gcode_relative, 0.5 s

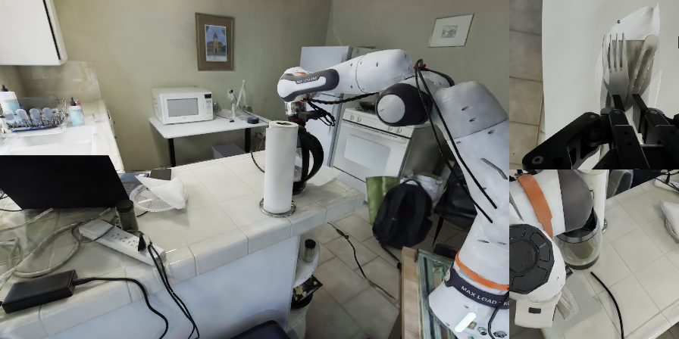R 603 -299 84, -23 10 -97, 34 94 1, 15. Camera 275 674 468, 45 -79 -42, -86 -50 3

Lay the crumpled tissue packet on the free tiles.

G91 G1 X0.1 Y-0.9 Z-0.2 A0.0 B0.0 C0.0 S0.0
